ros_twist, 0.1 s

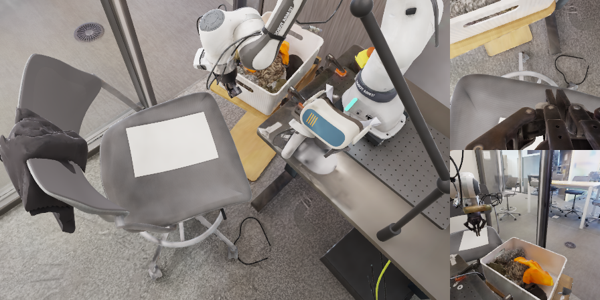R 340 -316 268, -17 7 -98, 16 99 5, 8. Camera 817 200 1218, -30 -34 -89, -76 65 0

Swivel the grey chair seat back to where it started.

twist: {linear: {x: 0.127, y: 0.019, z: -0.065}, angular: {x: -0.12, y: 0.10, z: 0.37}}
gripper: {position: 0.000}
